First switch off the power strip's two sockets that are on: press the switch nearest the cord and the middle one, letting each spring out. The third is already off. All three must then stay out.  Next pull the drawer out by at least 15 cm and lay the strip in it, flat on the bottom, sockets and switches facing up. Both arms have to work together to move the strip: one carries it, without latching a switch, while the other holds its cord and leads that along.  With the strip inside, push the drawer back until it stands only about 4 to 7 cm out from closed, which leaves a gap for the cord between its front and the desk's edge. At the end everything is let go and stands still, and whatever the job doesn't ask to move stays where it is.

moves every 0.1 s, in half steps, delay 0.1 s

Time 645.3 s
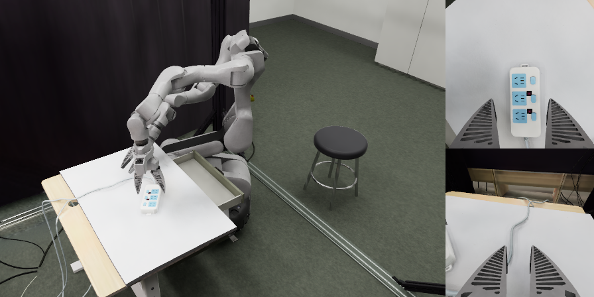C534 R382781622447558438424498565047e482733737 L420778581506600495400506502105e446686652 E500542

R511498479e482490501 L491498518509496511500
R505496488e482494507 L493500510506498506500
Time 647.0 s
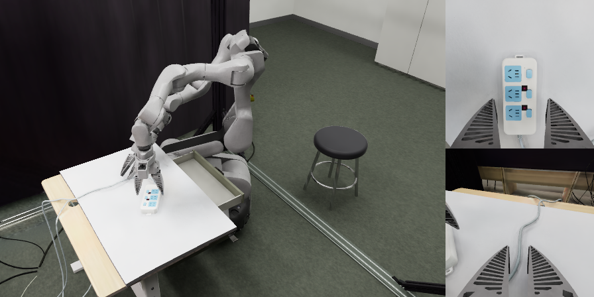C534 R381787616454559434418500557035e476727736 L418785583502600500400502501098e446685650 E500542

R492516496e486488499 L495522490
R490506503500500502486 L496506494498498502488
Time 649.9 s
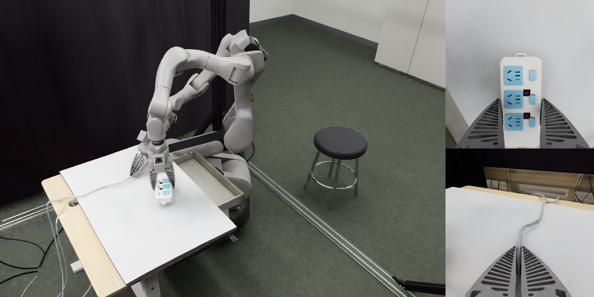C534 R391787621454558432417498555006e473737750 L434781594503600500401503485078e445665662 E500542

R589514561 L601492588500468502490
R593514559500496498494 L605494590498470502490
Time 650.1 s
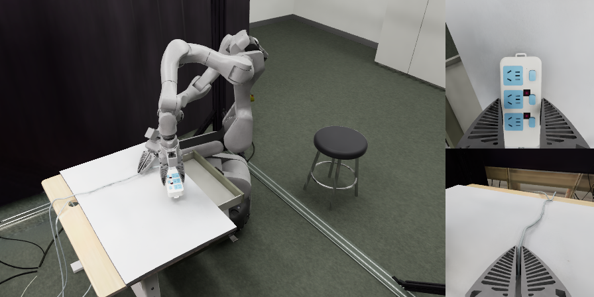C534 R401787628454557433417498555006e477744759 L447781605502600501404503471078e446660672 E500542

R595514559 L605494588498470500490e524448567
R595516559 L606494586500470500490e529442554
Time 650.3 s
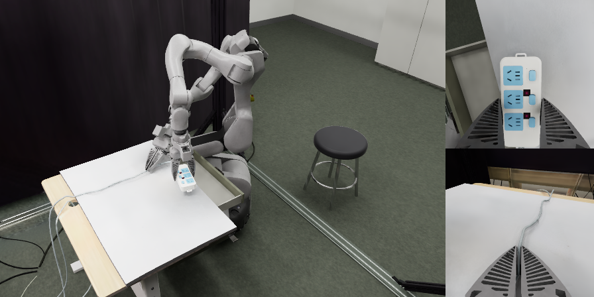C534 R410787634454557432416498554006e482749766 L459781614503600501408503462078e448655679 E500542

R593514557 L600494581500468502490
R593514555502496496494 L602502584500470502490
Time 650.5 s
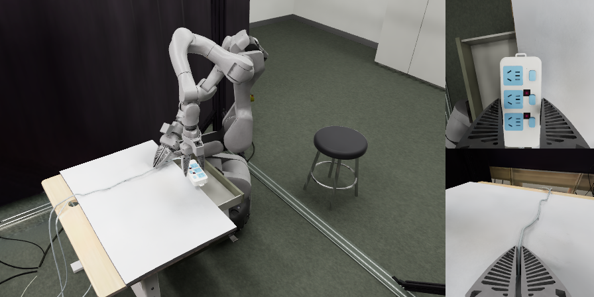C534 R416787638454557432416498554006e485752770 L467780620503600501411503454078e450652683 E500542

R564514537 L563544551498480502490
R535512520e531512514 L531582524498488500490e483530475
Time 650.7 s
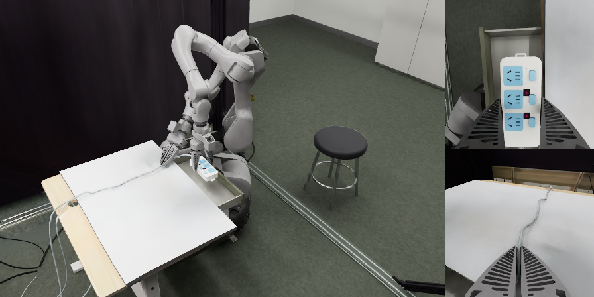C534 R425788643456558431415498553006e490755775 L477783629502600502416502445078e451652685 E500542

R523510513e526510507 L512602503498494500490e475544453
R523506511 L498600492
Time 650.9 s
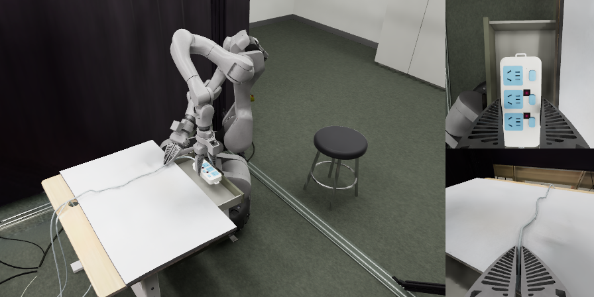C534 R427788644456558431415498553006e492756776 L478794631502600501417502444078e449657683 E500542

R519506511 L499590490
R517506511 L502576492
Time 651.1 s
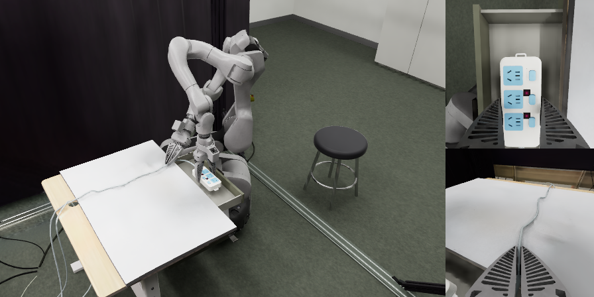C534 R428788645456558431415499553006e493756777 L477801630501600501418502443078e447661680 E500542

R514506509 L502552494e492518464
R510508507 L502534496e496496462
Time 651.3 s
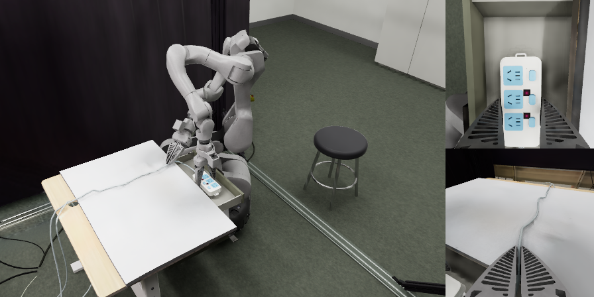C534 R429788646456558431415499553006e494757778 L478809630502600501418503443078e445666676 E500542

R508506504 L496512494
R506506502 L494504496
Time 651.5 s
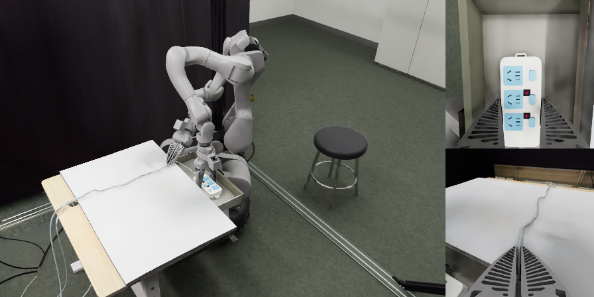C534 R430788646456558431415499553006e495757778 L478810630502600501418502443078e445666674 E500542

R506504500 L496500498
R506506500 L496500498
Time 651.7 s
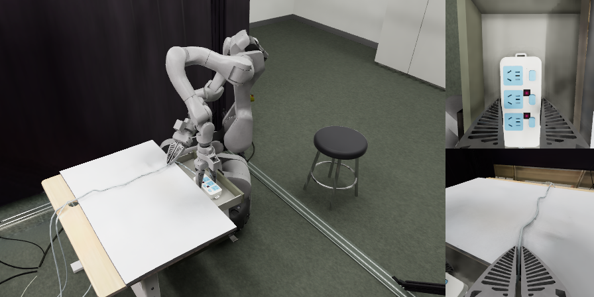C534 R430788647456558431415499553006e495757778 L478810629502600501418502443078e445666673 E500542

R506506500
R504504500
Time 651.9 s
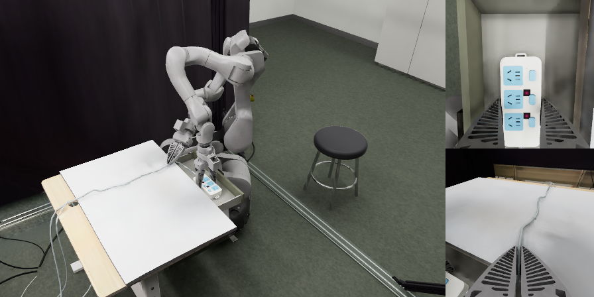C534 R430789647456558431415499553006e495757778 L478810629502600501418502443078e445666673 E500542

hold
hold
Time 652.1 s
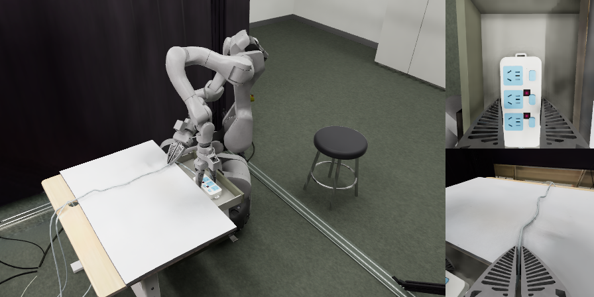C534 R430789647456558432415499553006e495757778 L478810629502600501418502443078e445666673 E500542

hold
hold
R500500500500500500534 L500502500500500500514
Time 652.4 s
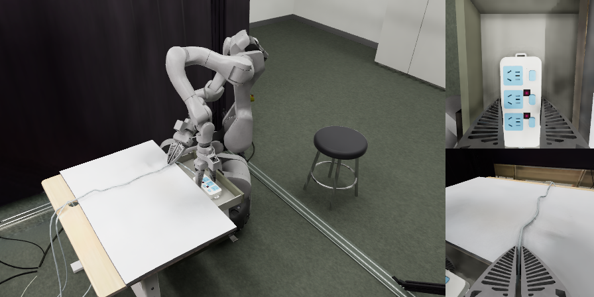C534 R430789647456558431415499553006e495757778 L478810629502600501418502443078e445666673 E500542

R500500500500500502534 L500504500500500500512
R500500500500500502525 L500504500500500500509
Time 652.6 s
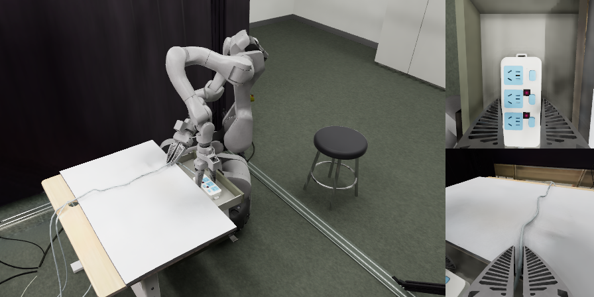C534 R431789647456558432415498553035e495757778 L477811629502600501418502443088e445666673 E500542

R498498500500500500505 Le501492488
R502480504 L502480500e505468490
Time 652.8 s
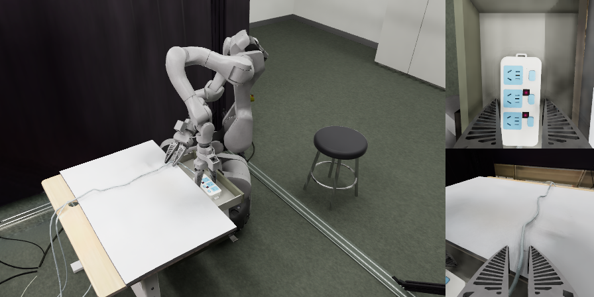C534 R431789647456558432415498553038e495757778 L478811629502600501418502443088e445665673 E500542

R504462506 L498456500
R534460534506488498500 L502412500
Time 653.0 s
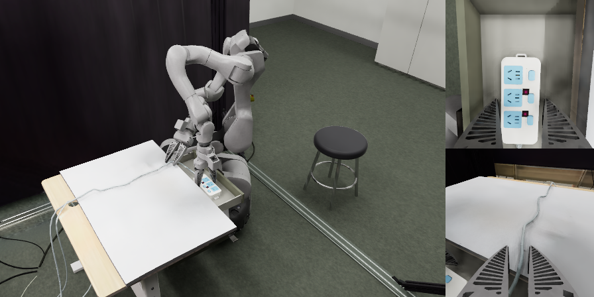C534 R431787647457559432415498552039e495757778 L477808629501600501418502443088e446661673 E500542

R567470560512474497500 L502380502
R584494581516466497495e450484569 L494382504500500502508e557368523
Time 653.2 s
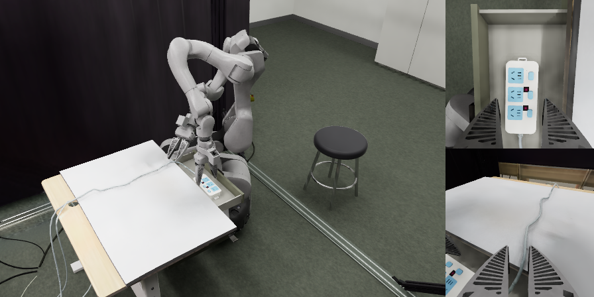C534 R439783653464562430410498544039e493756781 L479795629503600500418503443088e450650675 E500542

R589512589518462495494e439474585 L490398503502500502508e565378520
R581520595518468499485 L492428498500500502505
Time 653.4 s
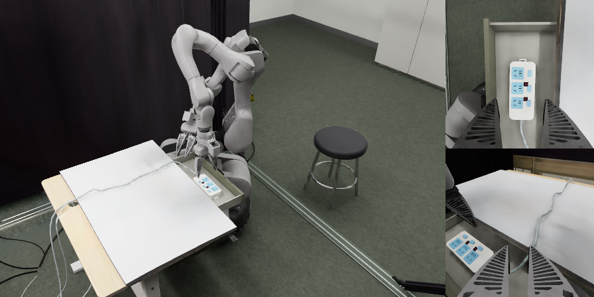C534 R451784661477567430405499531034e489755788 L478785629503600501418503443094e455639678 E500542

R585518591516472501489 L492454500
R596518585514476499483 L500478502e533452490
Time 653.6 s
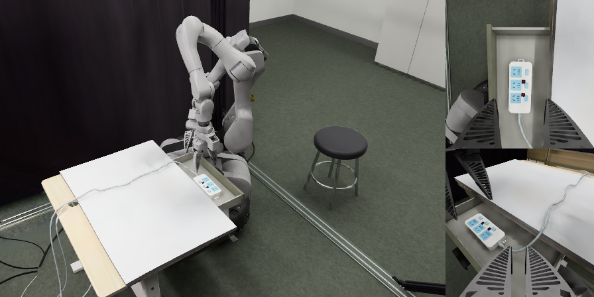C534 R460786669484571431402498520022e487753795 L477780629502600501418502443095e459633678 E500542

R598520581512478499488e492474578 L502494500e529454474
R575552566510482499485e493464592
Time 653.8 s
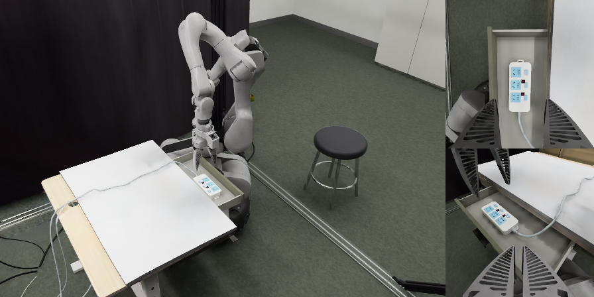C534 R472789677491574434401499512008e487751803 L478779629502600500418502443095e461629677 E500542

R545578551508488500491
R503584522 Le515478481
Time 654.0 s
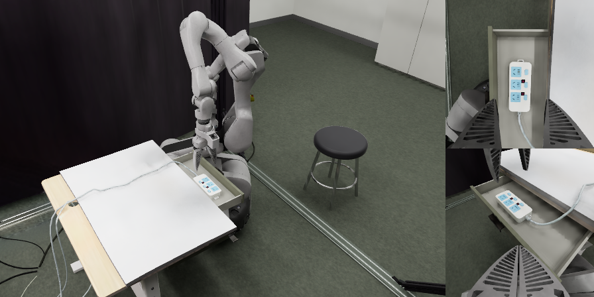C534 R478795681495576435400500507000e487749809 L477779629502600501418502443095e463627676 E500542

R478580499e488476535 Le519474475
R457548484e474482507
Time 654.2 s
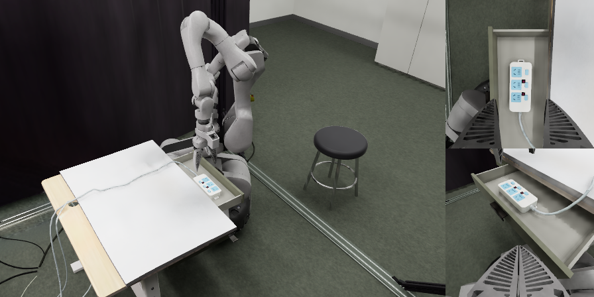C534 R479806682497577436400500505000e487746814 L477779629502600501418502443095e464626674 E500542

R443514477
R440498463
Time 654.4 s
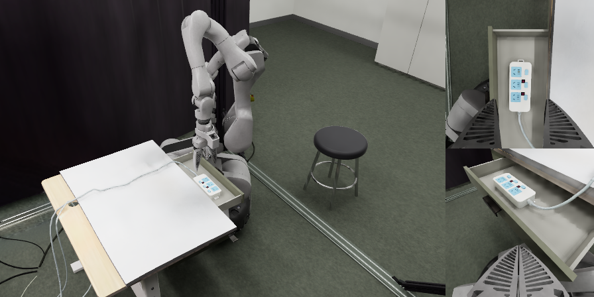C534 R474808681496577436400500506000e484745813 L477779629502600501418502443095e464625674 E500542

R436494456 Le519478477
R425490452 Le521474475
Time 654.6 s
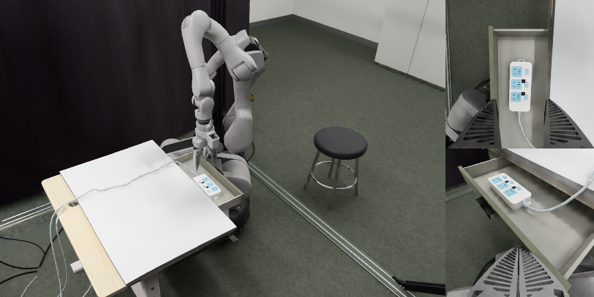C534 R470809677496577437400500506000e481745810 L478779629502600501418502443095e465624672 E500542

R423488450
R419488448
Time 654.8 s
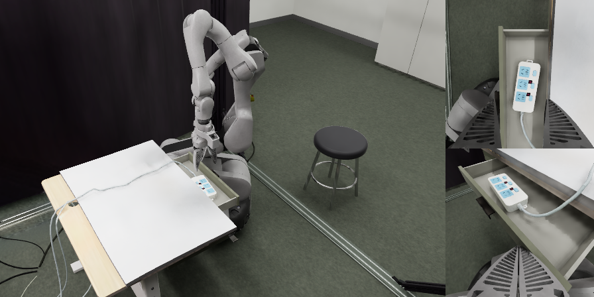C534 R466809674497577437400500506000e478745806 L477779629502600501418502443095e466623671 E500542

R419488446e450480457
R419488448e452478457
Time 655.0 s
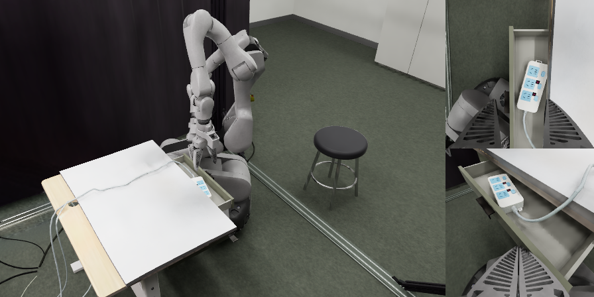C534 R459809670497577437400500506000e474744802 L477779629502600501418502443095e466622671 E500542

R423488450 Le513486485
R440488461 Le515486485
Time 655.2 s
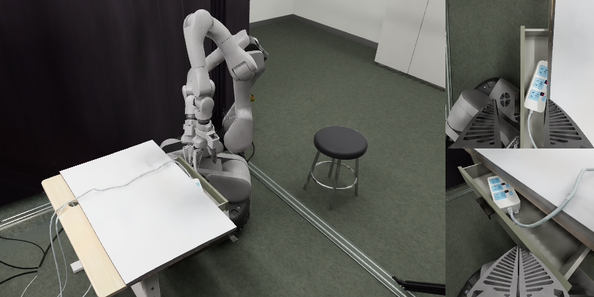C534 R451809664497577437400500506000e469742797 L478779629502600501418502443095e467621670 E500542

R454488469
R473492483
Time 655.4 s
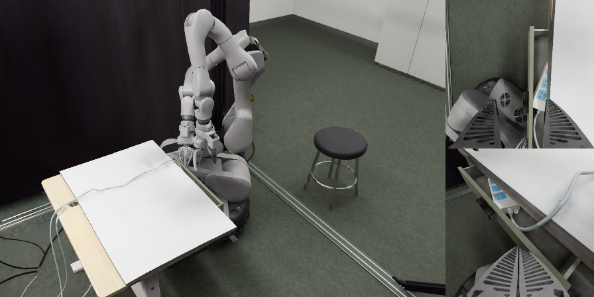C534 R447809661496577437400500506000e467741794 L477779629502600501418502443095e468621669 E500542

R483492489
R498486504498500502514
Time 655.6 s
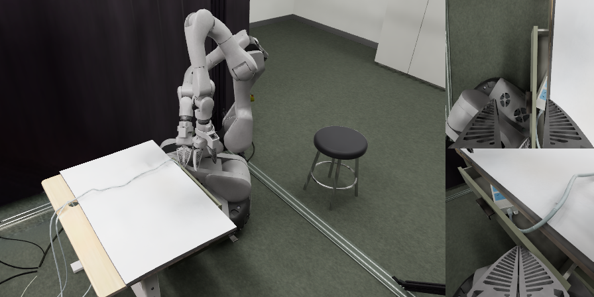C534 R446808661496577436400500506000e466740793 L477779629502600501418502443095e468621669 E500542

R509480515498500502512
R522472535498502502534
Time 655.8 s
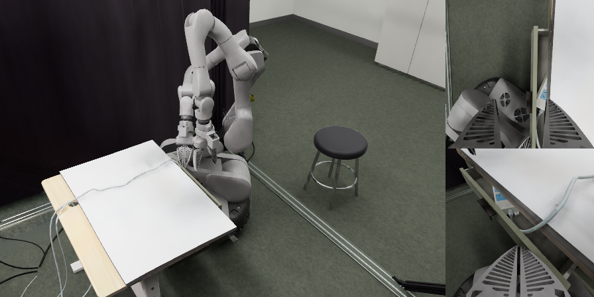C534 R447806662495576436400499506010e467740795 L477779629502600501418502443095e468621669 E500542

R537468548500502500526 Le509492490
R532478542500500500522 Le509492490
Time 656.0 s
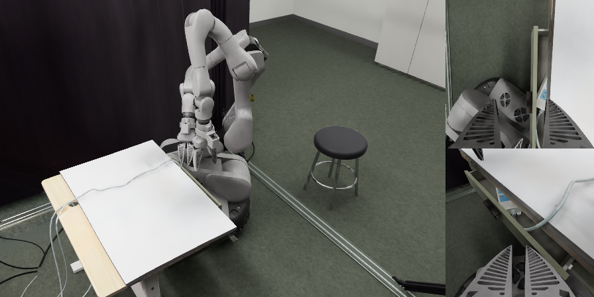C534 R451803666495576436400499506034e468740799 L478779629502600501418502443095e469620668 E500542

R519486527500500500511e498488530
R503492514500502500505e493488516
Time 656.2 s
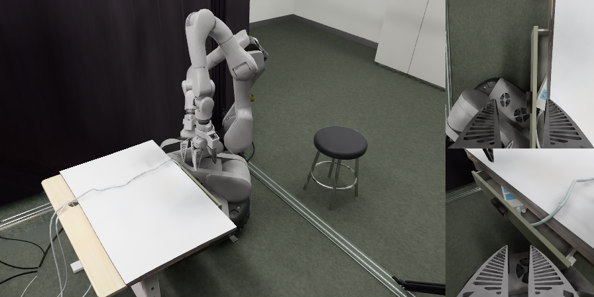C534 R454802669496576436400499506041e469740801 L477779629502600501418502443095e469620668 E500542

R492494502
R494496498
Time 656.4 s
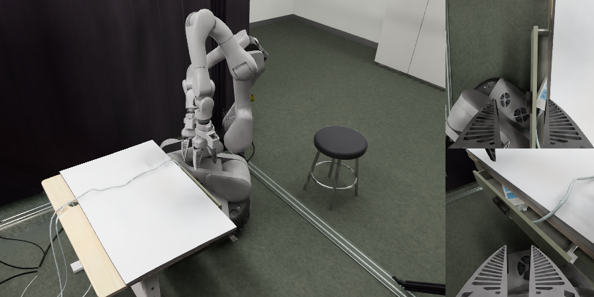C534 R454802670495577436400499507044e469739803 L477779629502600501418502443095e469620668 E500542

R494496498
R496496498
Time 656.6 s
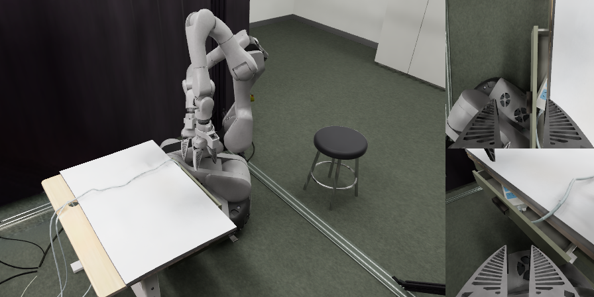C534 R454802670495576436400499507044e469739803 L477779629502600501418502443095e469620668 E500542

R496496498
R498498498
R498498500
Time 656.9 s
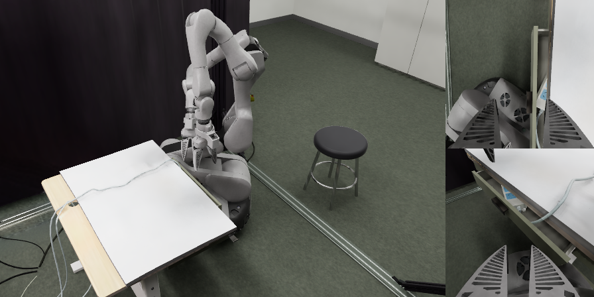C534 R454801670495576436400499507044e469739803 L477779629502600501418502443095e469620667 E500542

hold
hold
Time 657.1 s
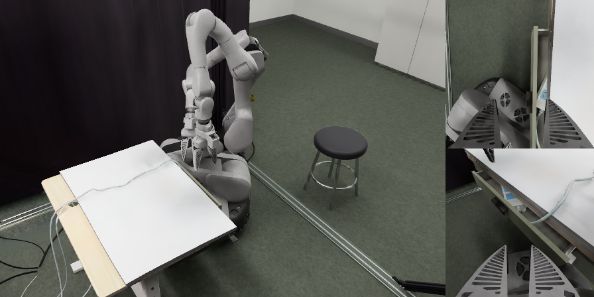C534 R453801670495576436400499507044e468739803 L477779629502600501418502443095e469620667 E500542

hold
hold
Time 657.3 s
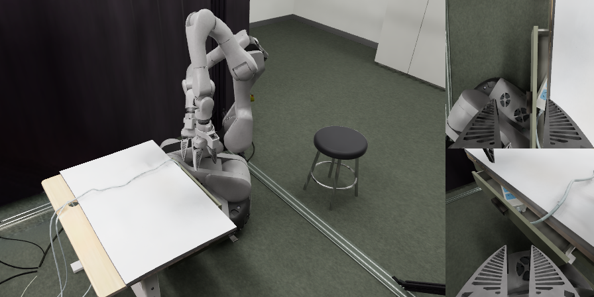C534 R453801670495576436400499507044e468739803 L477779629502600501418502443095e469620667 E500542

hold
hold
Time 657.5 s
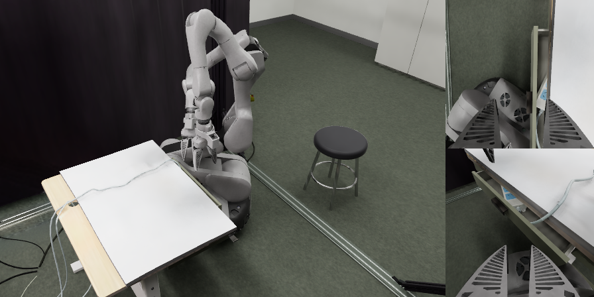C534 R453801670495576436400499507044e468739803 L477779629502600501418502443095e469620667 E500542

hold
hold
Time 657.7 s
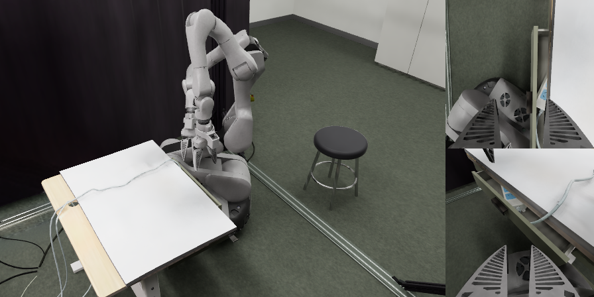C534 R453801670495576436400499507044e468739803 L477779629502600501418502443095e469620667 E500542

hold
hold
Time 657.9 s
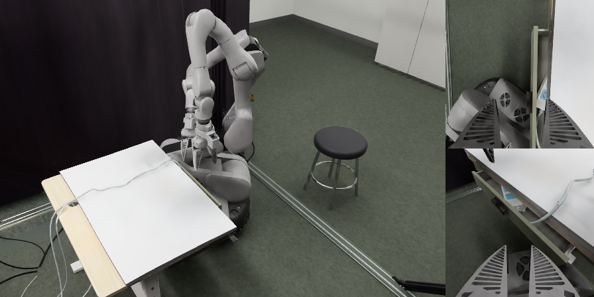C534 R453801670495576436400499507044e468739803 L477779629502600501418502443095e469620667 E500542

hold
hold
